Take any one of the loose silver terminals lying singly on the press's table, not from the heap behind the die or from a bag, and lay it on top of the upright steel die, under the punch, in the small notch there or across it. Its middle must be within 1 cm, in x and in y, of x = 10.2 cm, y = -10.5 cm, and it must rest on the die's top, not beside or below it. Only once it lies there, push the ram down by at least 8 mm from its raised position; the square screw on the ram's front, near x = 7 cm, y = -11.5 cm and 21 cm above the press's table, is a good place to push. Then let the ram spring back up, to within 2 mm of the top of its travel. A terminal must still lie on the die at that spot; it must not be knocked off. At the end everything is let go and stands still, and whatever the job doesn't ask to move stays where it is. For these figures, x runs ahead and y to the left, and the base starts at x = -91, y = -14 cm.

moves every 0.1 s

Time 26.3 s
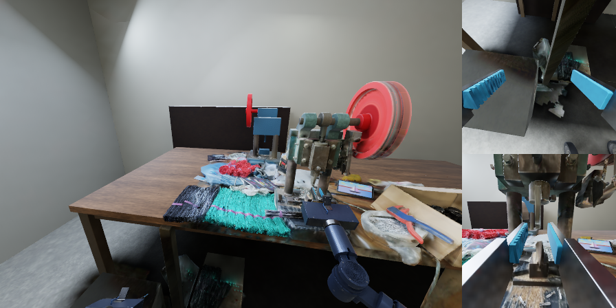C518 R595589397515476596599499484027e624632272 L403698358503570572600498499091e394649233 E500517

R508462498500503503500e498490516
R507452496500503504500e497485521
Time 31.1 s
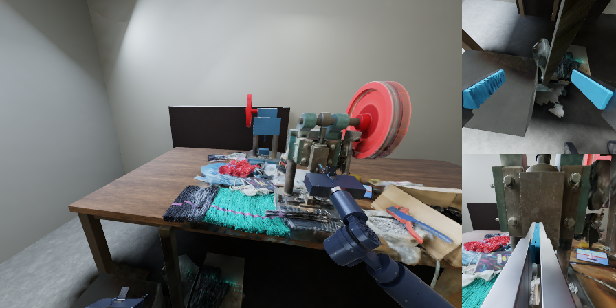C518 R594563399514483598599500486000e623620287 L403698358503570572600498499091e394649233 E500517

R500487500
R500487497
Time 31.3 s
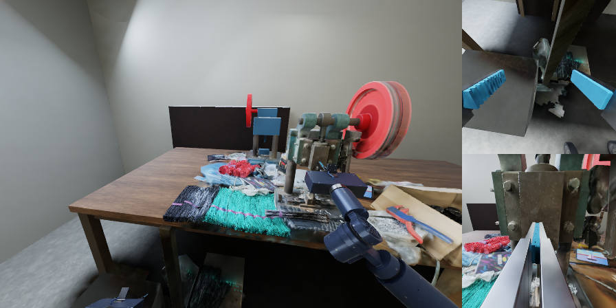C518 R594561399514484598599500485000e622619288 L403698358503570572600498499091e394649233 E500517

R500487495
R500488493501500500540
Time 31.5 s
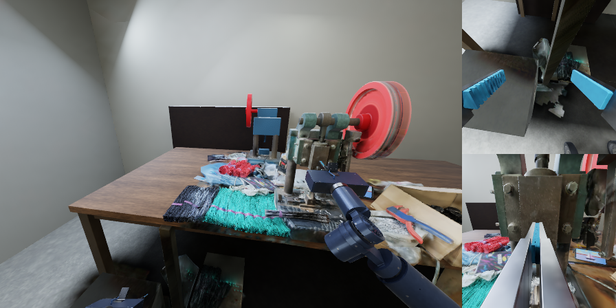C518 R594560398515485598599500485007e622618289 L403698358503570572600498499091e394649233 E500517

R500489491501500500540
R501492493500500500525
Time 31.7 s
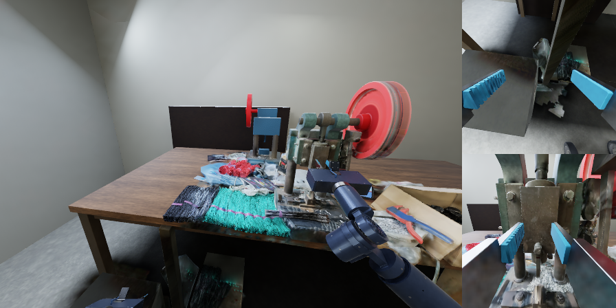C518 R594558396514484598599500485039e622618289 L403698358503570572600498499091e394649233 E500517

R501493492
R501492490
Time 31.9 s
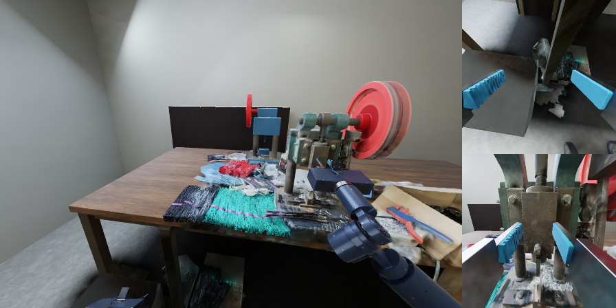C518 R594556394514484598599500486040e622618289 L403698358503570572600498499091e394649233 E500517

R502491490
R502494494e495502500
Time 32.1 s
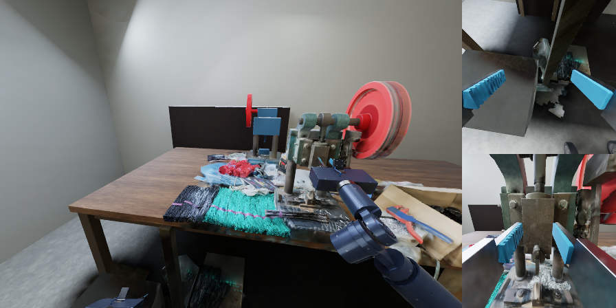C518 R595554392514484598599500485040e622617289 L403698358503570572600498499091e394649233 E500517

R501498499e495503499
hold
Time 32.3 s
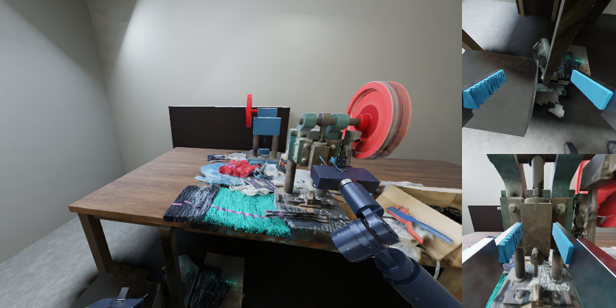C518 R595553392514484598599500485040e621618290 L403698358503570572600498499091e394649233 E500517

hold
hold
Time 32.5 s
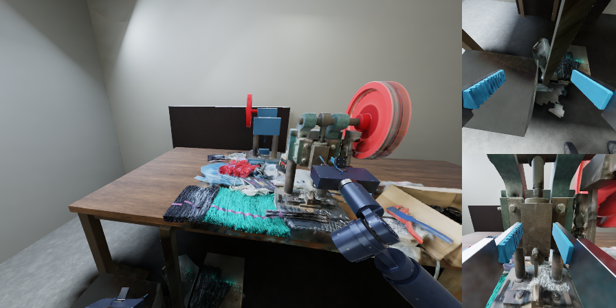C518 R595553392514484598599500485040e621618290 L403698358503570572600498499091e394649233 E500517

hold
hold
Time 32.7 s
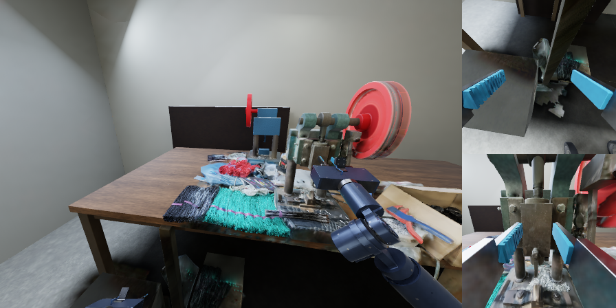C518 R595553392514484598599500485040e621618290 L403698358503570572600498499091e394649233 E500517

hold
hold
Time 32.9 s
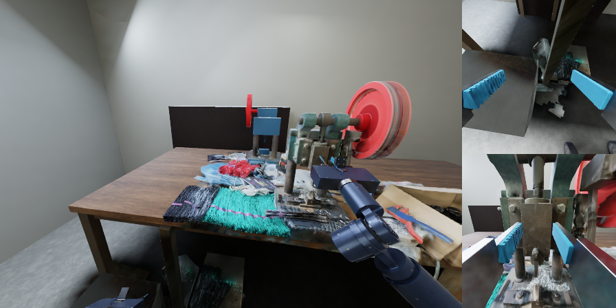C518 R595553392514484598599500485040e621618290 L403698358503570572600498499091e394649233 E500517

hold
hold
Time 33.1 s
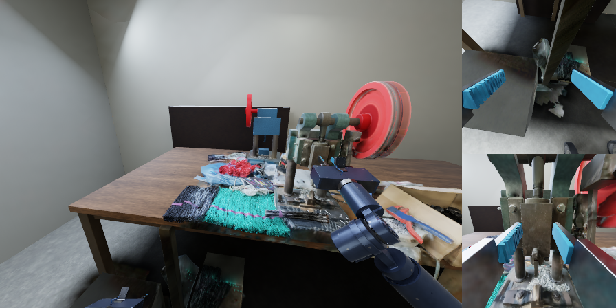C518 R595553392514484598599500485040e621618290 L403698358503570572600498499091e394649233 E500517

hold
hold
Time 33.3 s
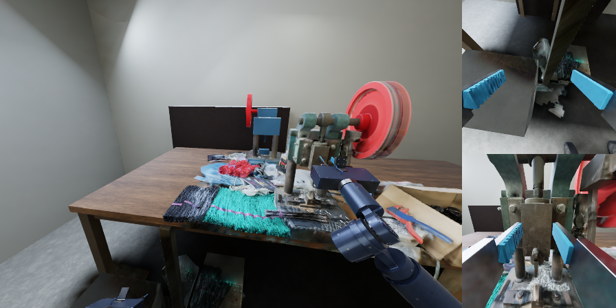C518 R595553392514484598599500485040e621618290 L403698358503570572600498499091e394649233 E500517

hold
hold
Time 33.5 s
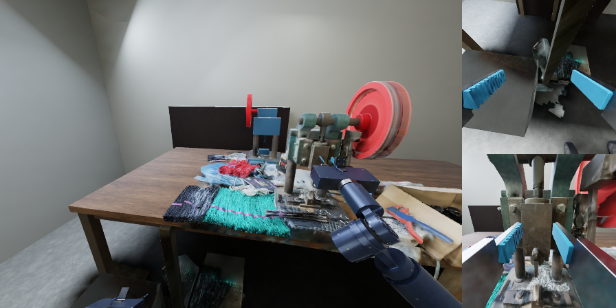C518 R595553392514484598599500485040e621618290 L403698358503570572600498499091e394649233 E500517

done
